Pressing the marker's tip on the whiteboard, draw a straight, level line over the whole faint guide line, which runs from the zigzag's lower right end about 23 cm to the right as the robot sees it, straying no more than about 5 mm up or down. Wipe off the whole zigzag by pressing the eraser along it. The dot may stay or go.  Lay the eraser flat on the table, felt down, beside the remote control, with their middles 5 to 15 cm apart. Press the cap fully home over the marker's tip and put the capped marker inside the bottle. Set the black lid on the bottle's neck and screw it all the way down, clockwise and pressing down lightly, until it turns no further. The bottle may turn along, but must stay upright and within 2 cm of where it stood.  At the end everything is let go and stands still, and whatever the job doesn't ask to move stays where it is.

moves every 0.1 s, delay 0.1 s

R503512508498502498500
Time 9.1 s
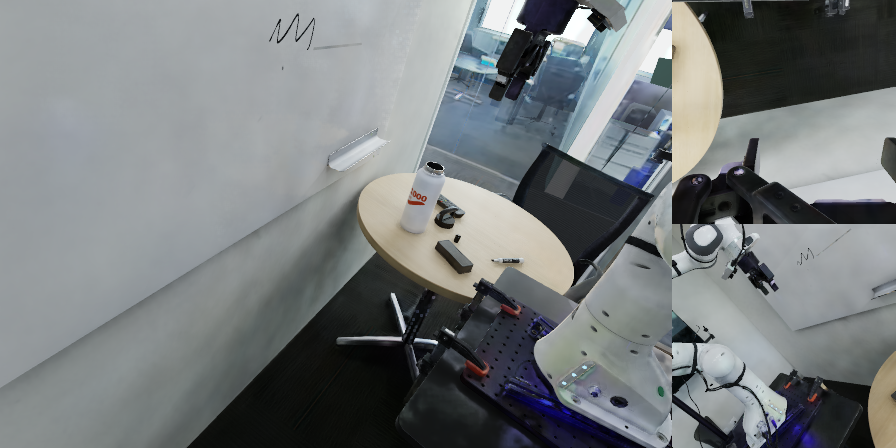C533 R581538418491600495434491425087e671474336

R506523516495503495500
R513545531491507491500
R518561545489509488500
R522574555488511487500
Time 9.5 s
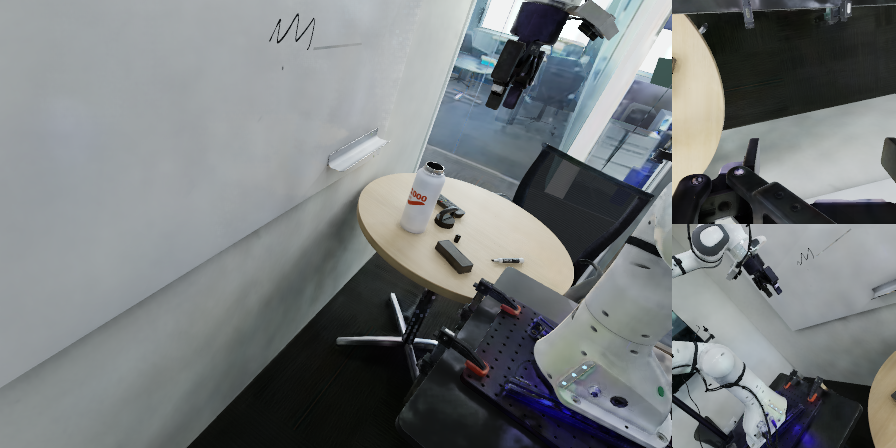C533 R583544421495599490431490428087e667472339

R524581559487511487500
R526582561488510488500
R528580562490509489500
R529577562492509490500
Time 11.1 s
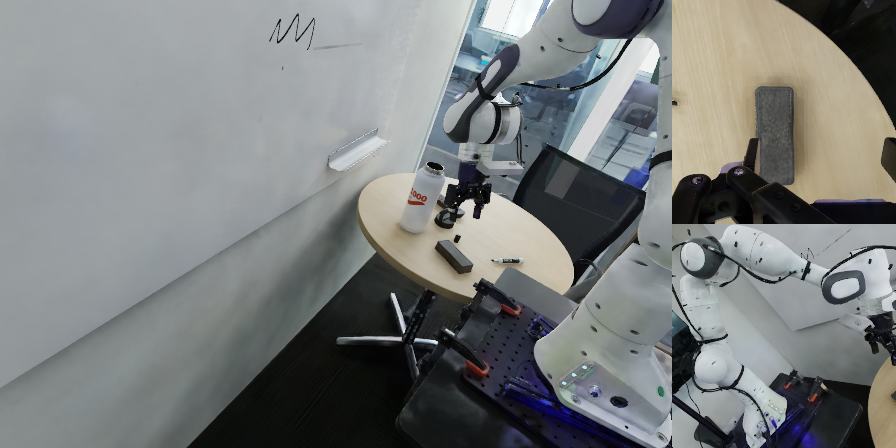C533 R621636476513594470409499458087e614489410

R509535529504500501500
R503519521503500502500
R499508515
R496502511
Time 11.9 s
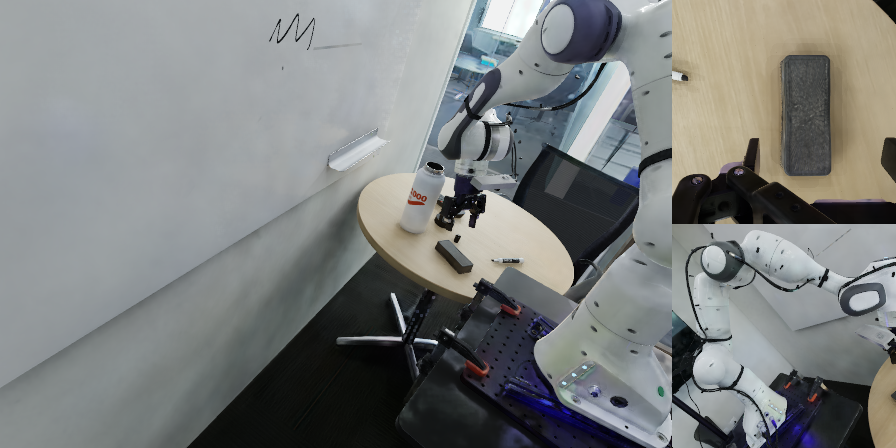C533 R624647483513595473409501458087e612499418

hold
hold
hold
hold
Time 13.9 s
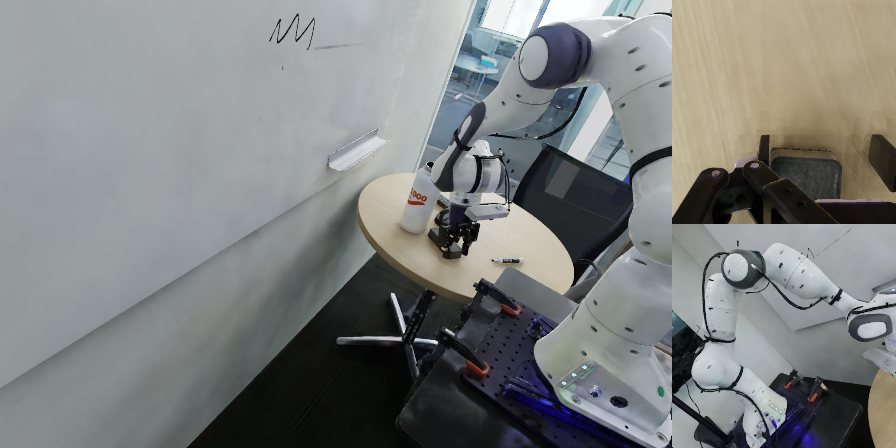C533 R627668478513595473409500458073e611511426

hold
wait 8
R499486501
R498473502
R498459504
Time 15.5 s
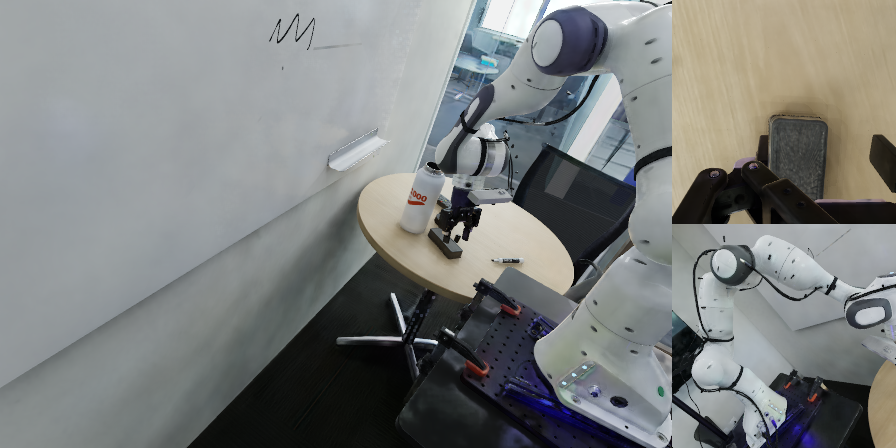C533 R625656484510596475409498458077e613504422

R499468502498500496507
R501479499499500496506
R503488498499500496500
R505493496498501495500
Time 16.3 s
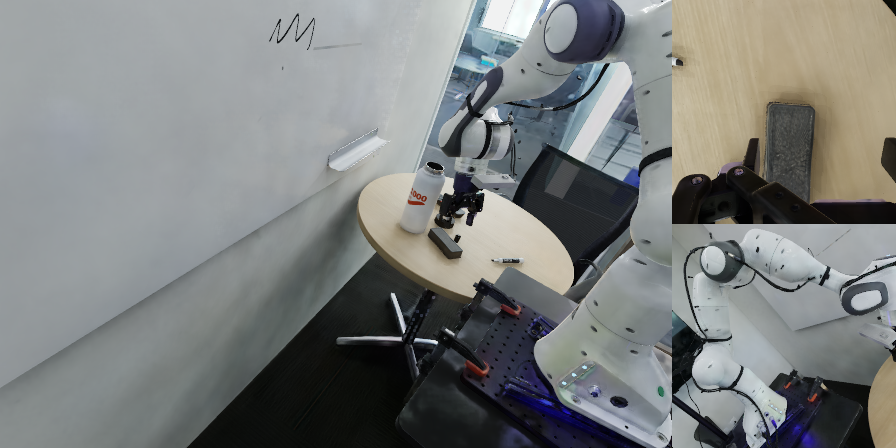C533 R623647485510596474410498457087e614499419

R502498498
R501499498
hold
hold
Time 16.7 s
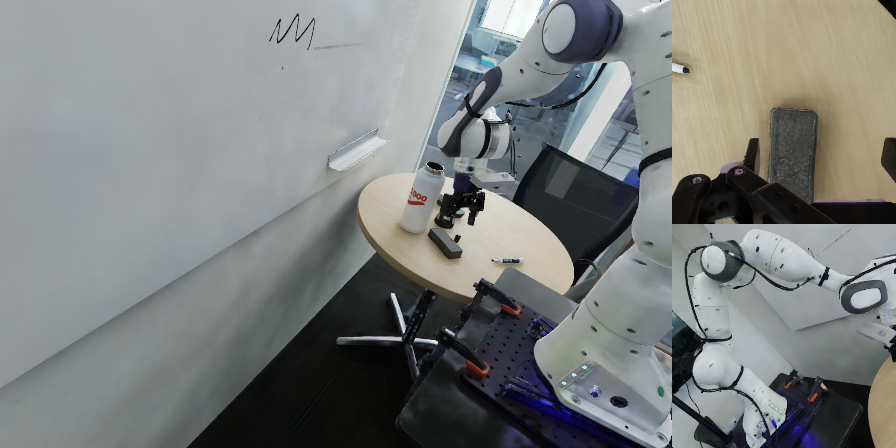C533 R624647485513595473409500458087e613499419

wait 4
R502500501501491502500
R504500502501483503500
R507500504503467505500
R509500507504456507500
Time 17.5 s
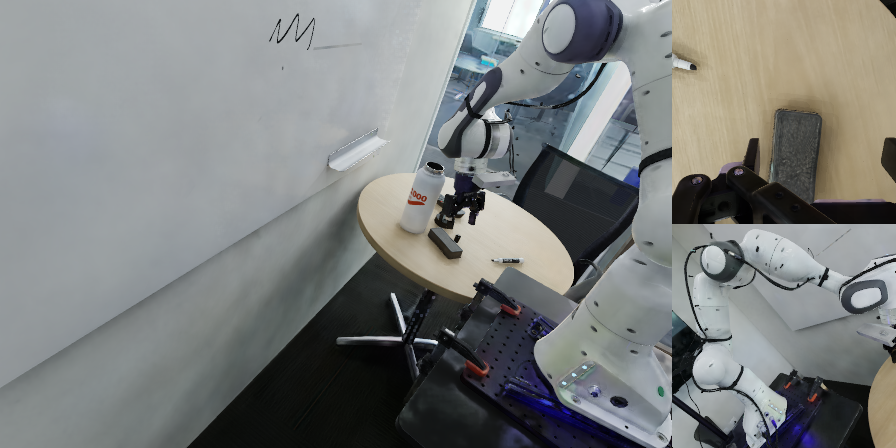C533 R625646485515595474413500450087e613498418

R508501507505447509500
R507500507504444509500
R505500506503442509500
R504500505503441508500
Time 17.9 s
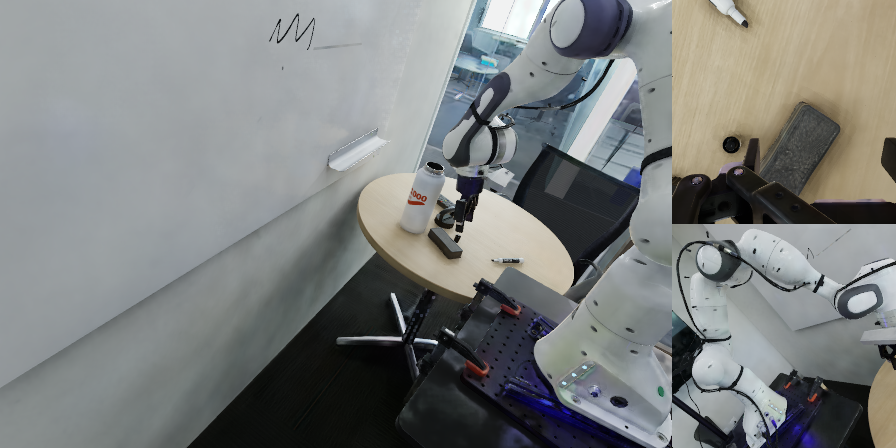C533 R629647488521597486454498411087e616496418

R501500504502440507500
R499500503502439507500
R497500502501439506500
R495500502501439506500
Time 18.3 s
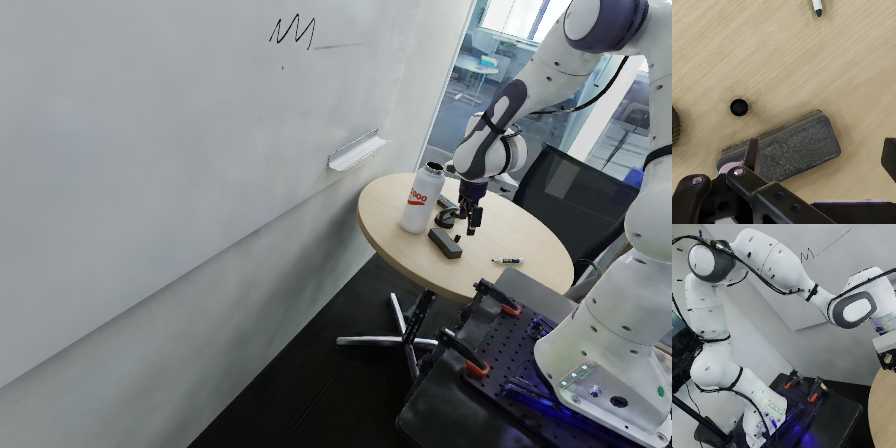C533 R631648489522598498504496400087e620494418

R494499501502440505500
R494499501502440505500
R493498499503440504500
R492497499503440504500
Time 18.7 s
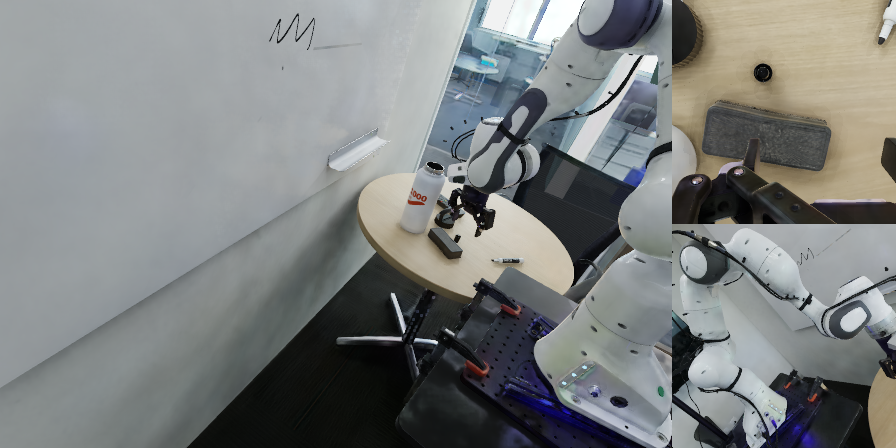C533 R631649489517598509560496420087e626493418

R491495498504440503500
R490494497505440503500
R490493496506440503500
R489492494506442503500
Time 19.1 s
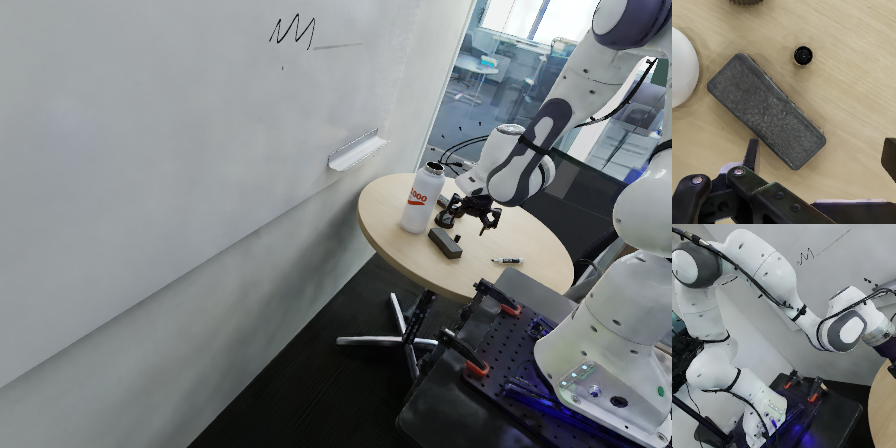C533 R630649488507598519597498475087e635493419

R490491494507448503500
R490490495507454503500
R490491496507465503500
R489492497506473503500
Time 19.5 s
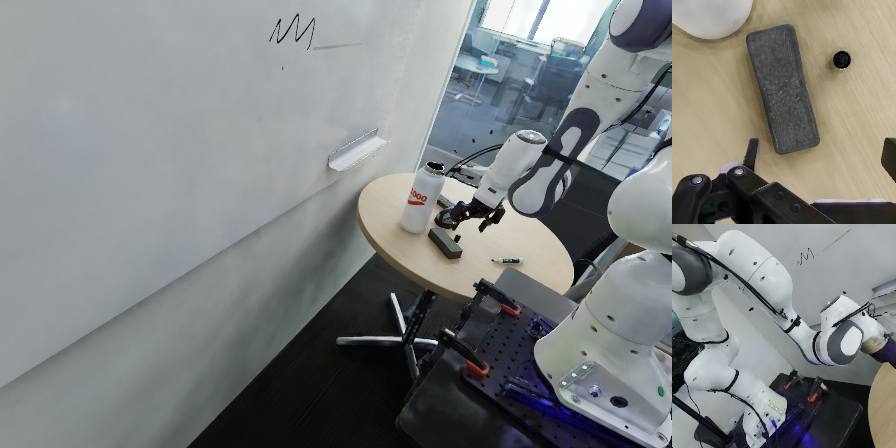C533 R630648487497597524598499518087e642493419

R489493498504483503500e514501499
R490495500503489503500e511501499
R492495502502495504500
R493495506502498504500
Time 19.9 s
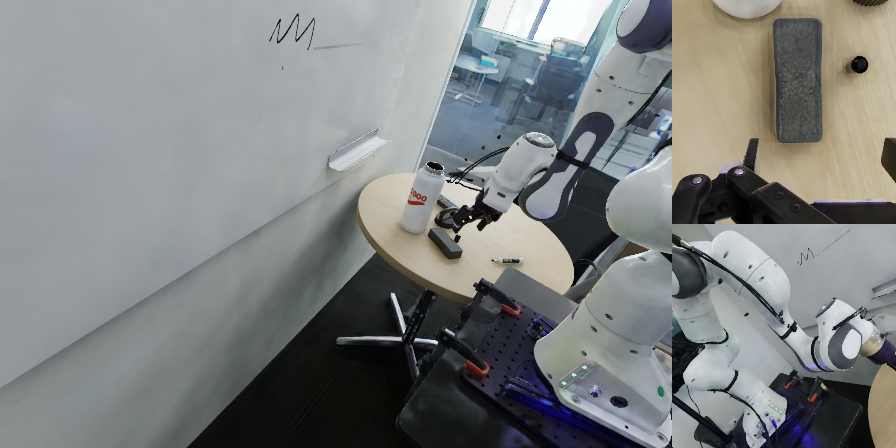C533 R629648485493597525594498535087e645493419

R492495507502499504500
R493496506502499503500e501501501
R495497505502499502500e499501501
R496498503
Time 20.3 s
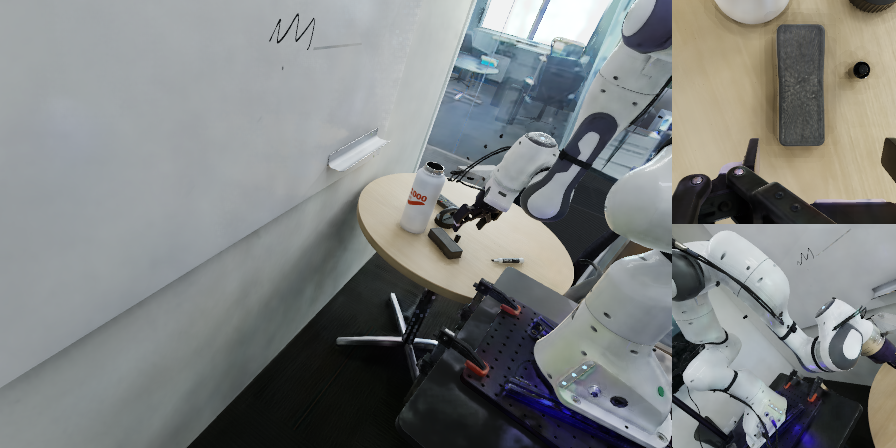C533 R628647486491596526593499536087e647493418

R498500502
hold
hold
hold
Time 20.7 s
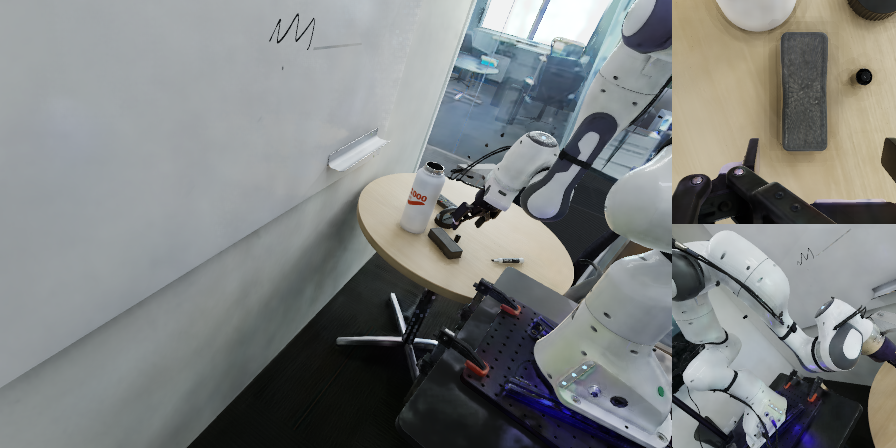C533 R627646486489596527593500536087e647493418

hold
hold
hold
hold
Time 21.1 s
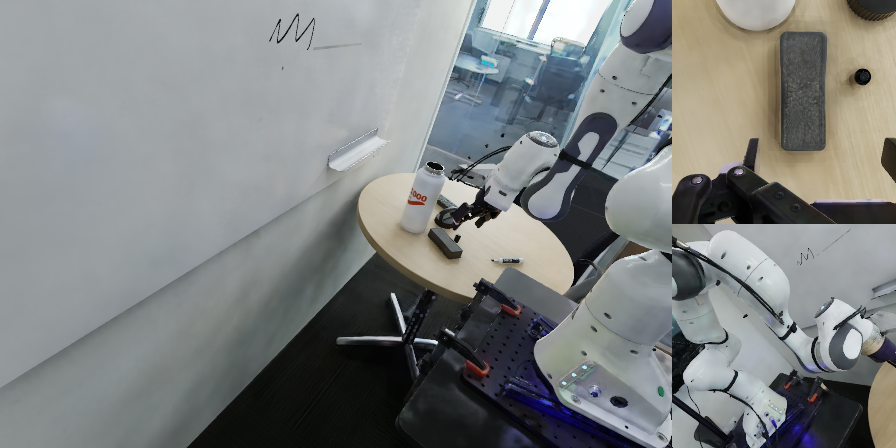C533 R628646486490596527593500537087e646493419

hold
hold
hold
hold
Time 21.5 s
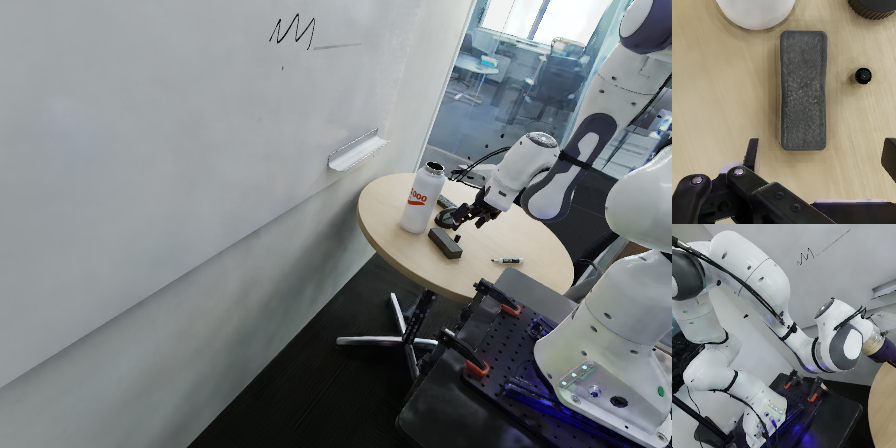C533 R628646486490596527593500537087e646493419

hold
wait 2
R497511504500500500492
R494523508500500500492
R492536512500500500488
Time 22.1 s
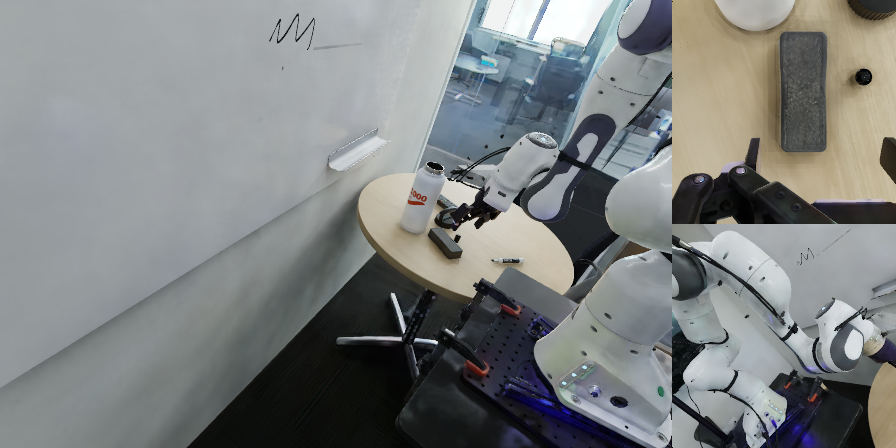C533 R627647487489596527593500536082e645495420

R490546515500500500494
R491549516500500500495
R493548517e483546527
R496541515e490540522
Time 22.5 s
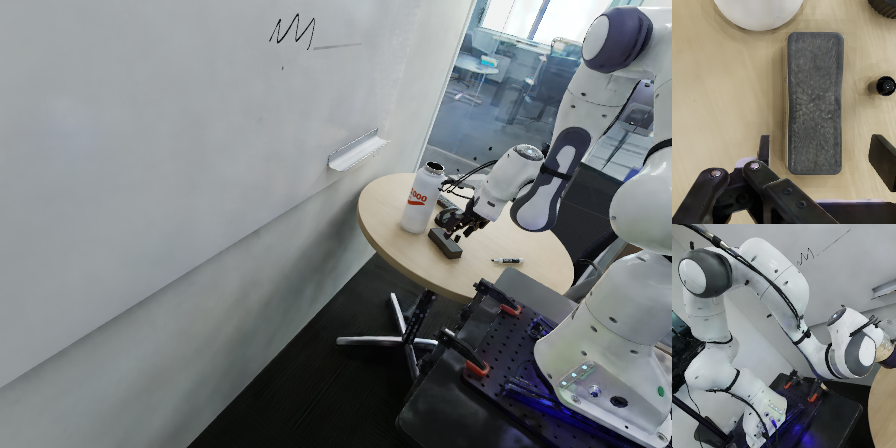C533 R625658489489596527593500537072e638503426

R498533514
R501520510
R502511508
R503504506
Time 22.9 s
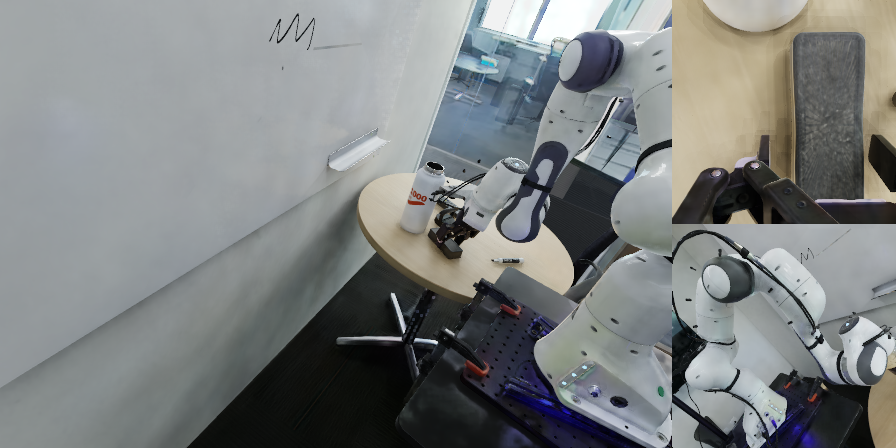C533 R623667492489596526593501536072e636512431

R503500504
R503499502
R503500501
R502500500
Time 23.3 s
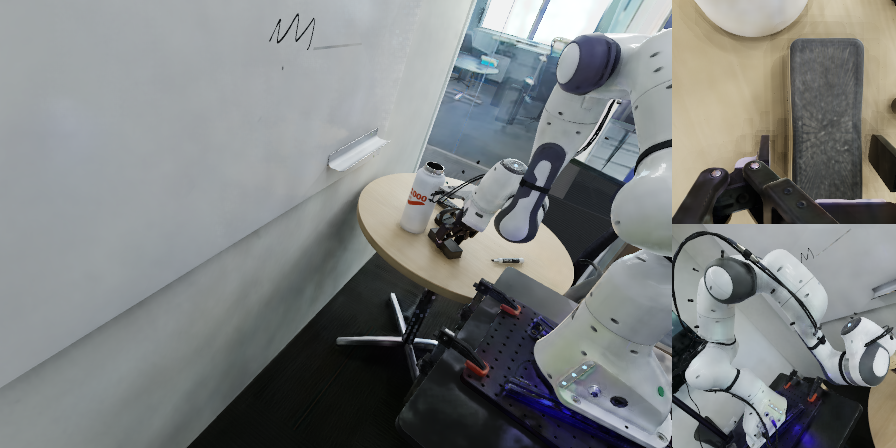C533 R624668493489596527593500536072e635513432

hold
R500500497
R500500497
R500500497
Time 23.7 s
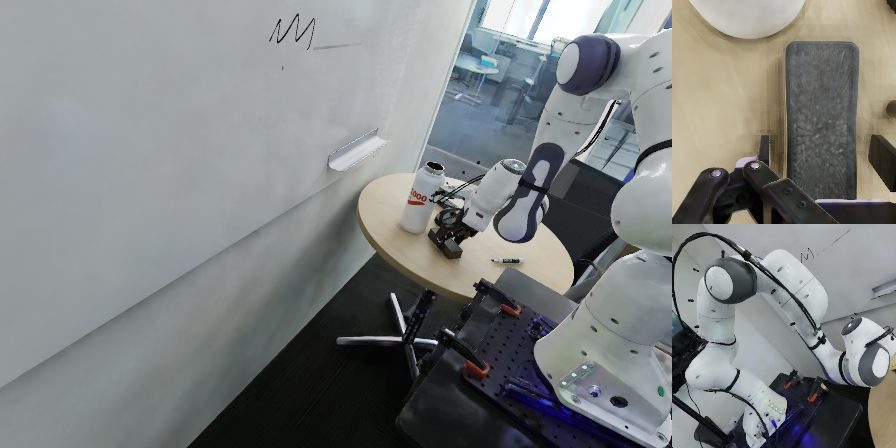C533 R624668494490596527593499537072e635514432

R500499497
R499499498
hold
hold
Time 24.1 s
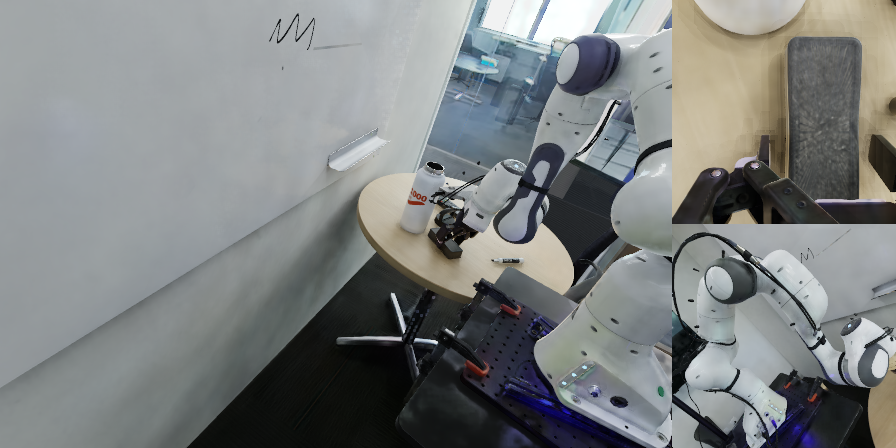C533 R624668493490596527593500537072e635514432

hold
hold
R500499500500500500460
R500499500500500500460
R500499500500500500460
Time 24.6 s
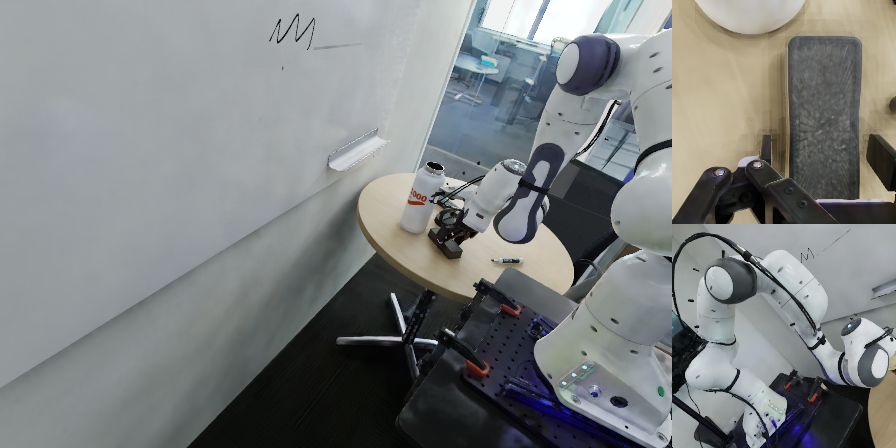C533 R624668493489596527593500537065e635514432

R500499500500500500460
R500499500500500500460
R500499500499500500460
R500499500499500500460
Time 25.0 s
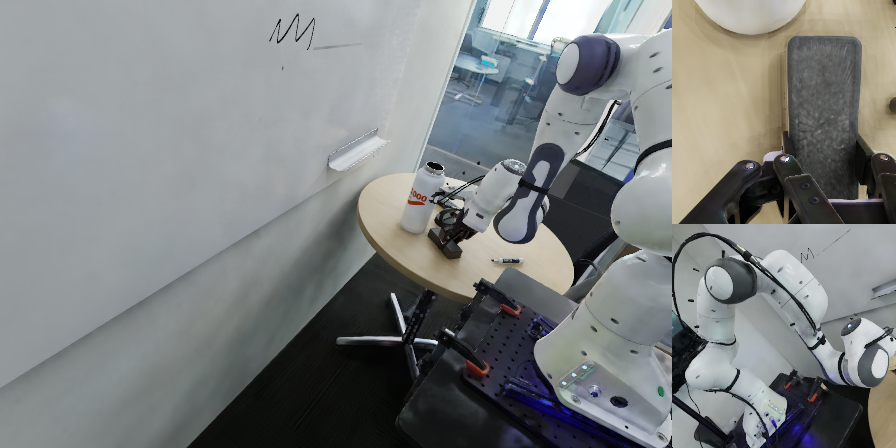C533 R624668493489596527593500537042e636514432

R501499500500500500460
R503499500
R502499500
hold
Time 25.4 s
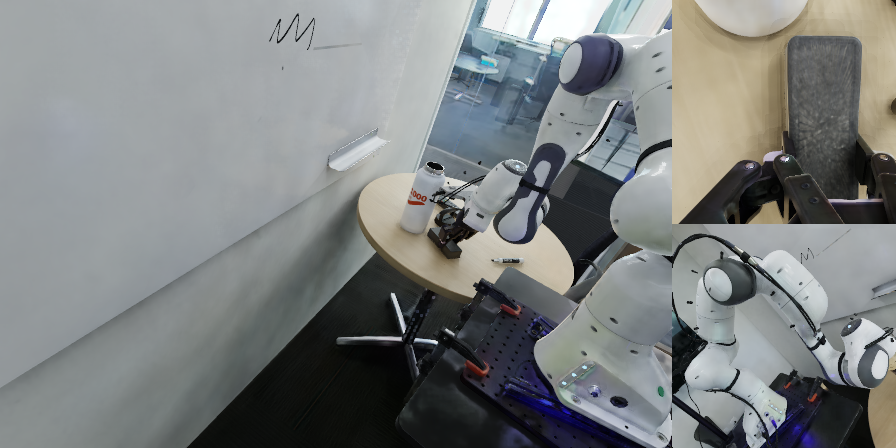C533 R624668493488595527593501537042e637513431

hold
R502486498499503499490
R502472497498507499490
R501461495496522500490
R499454493495537502490
R493449490494549504490
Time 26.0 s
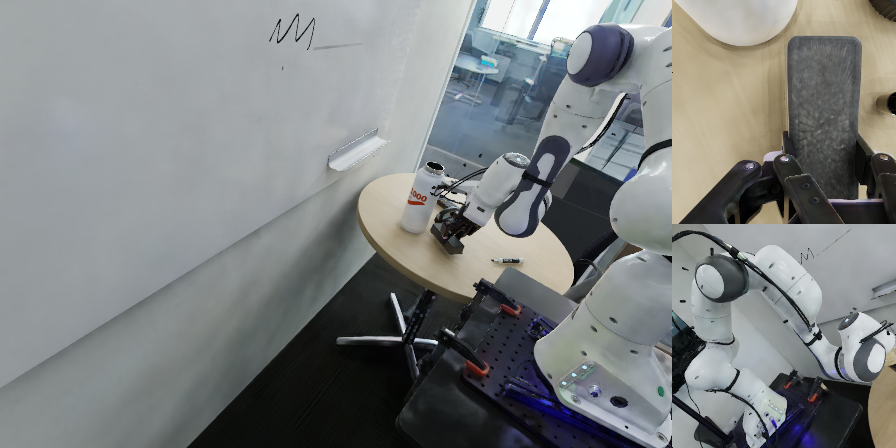C533 R625661494492596527597501523042e637506428

R486447486493554506490
R476443484494556508490
R470439483494557509490
R465433482495557511490
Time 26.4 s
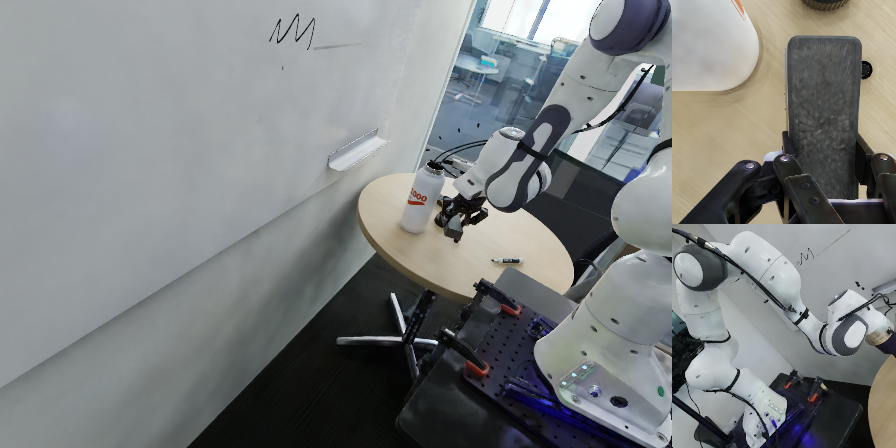C533 R620646492500597524595508470042e634492418

R461429482495557513490
R456425481495556517490
R453422480495556519490
R450420479494554522490
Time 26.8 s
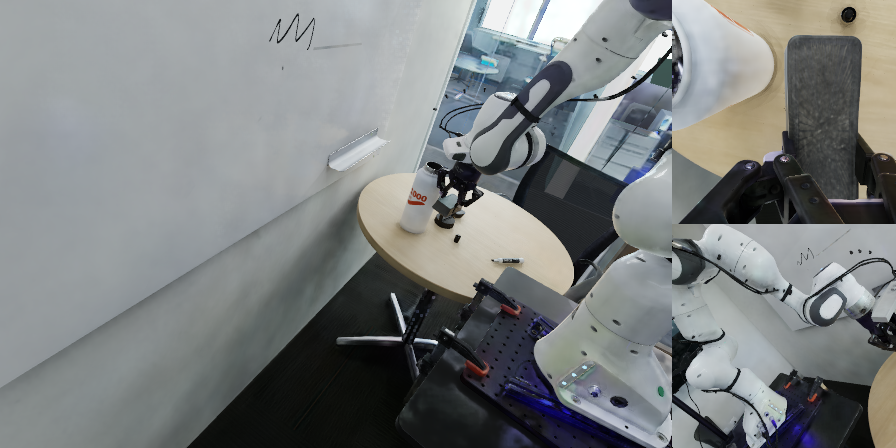C533 R606626488497598519563517424042e631479403

R450419479494552525490
R449419478492550527490
R450419479491548529490
R449419478488545531490
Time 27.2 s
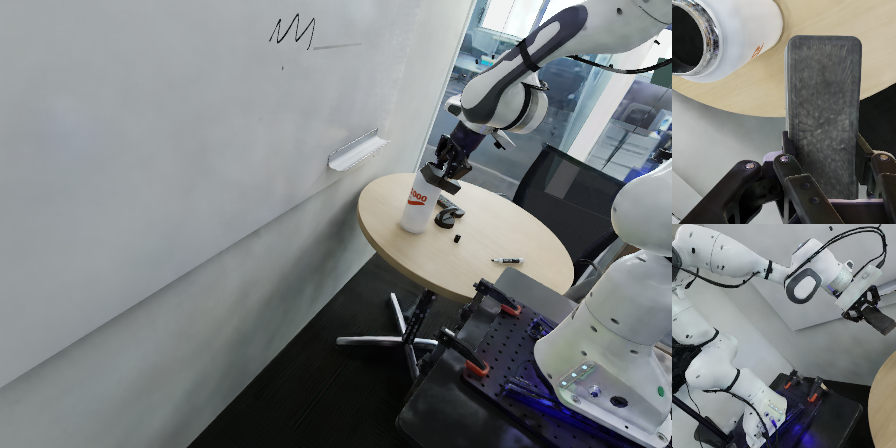C533 R591605483482597518520521404042e631471387

R448419479487543533490
R448418478485540534490
R447417478483538535490
R447417477481534537490
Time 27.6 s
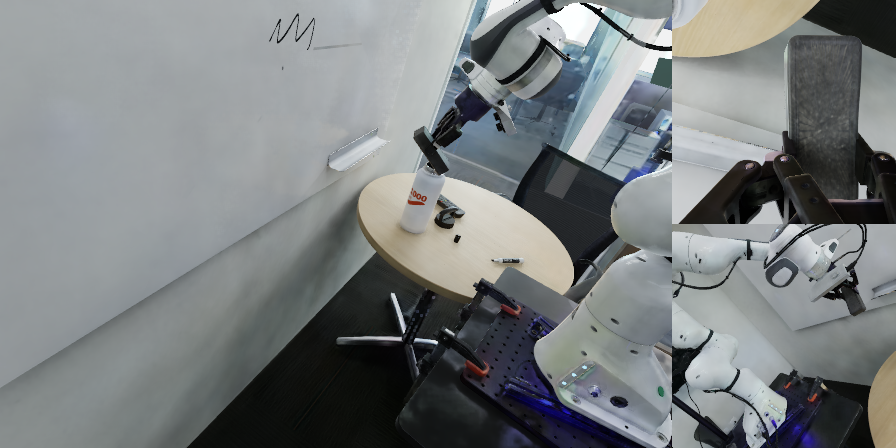C533 R575582477458589518474507404042e632466369

R447416476479532538490
R449416475477529538490
R452415475475526539490
R454415473473523539490
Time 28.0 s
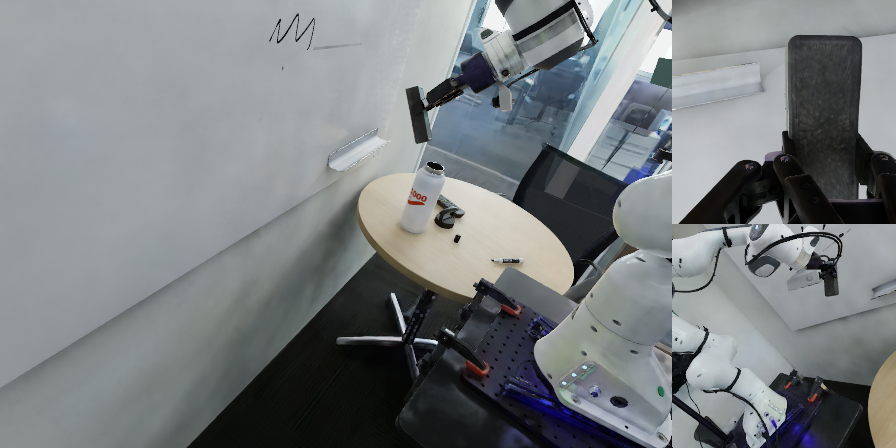C533 R558558469433572518450474417042e634464355

R456414473472520540490
R459416472471517538490
R462417472470514537490
R469426475472510533490
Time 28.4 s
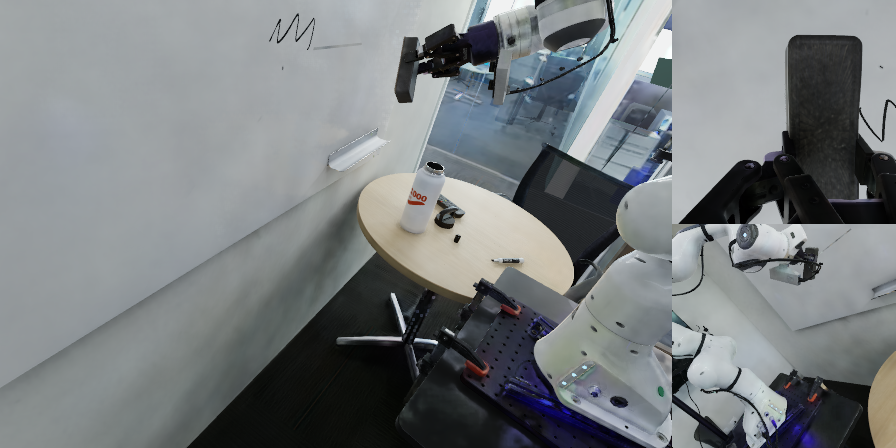C533 R542531459411542517457431442042e638465343

R475435478474507529490
R483451485479505523490
R488463490483504517490
R494478497488502511490
